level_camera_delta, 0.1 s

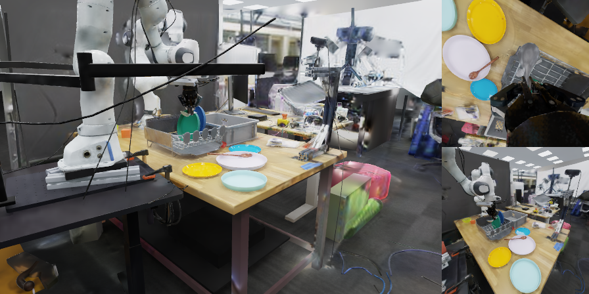R -153 250 1478, -2 100 4, -92 -4 39, 14. Camera 476, 0 28 96, 100 0 0

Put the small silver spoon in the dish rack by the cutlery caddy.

R468494520500507504487
